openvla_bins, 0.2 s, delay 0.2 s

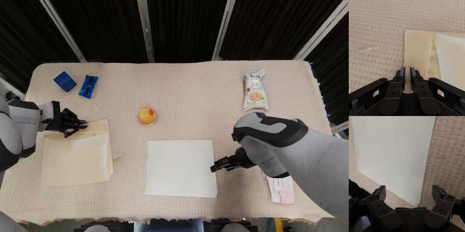R 175 198 775, -53 50 68, 82 10 57, 77. L -402 38 901, 58 14 80, 27 90 -35, 9. Camera 873, 0 -37 -93

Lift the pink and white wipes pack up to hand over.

175 126 127 121 156 122 230 128 128 128 128 128 128 0
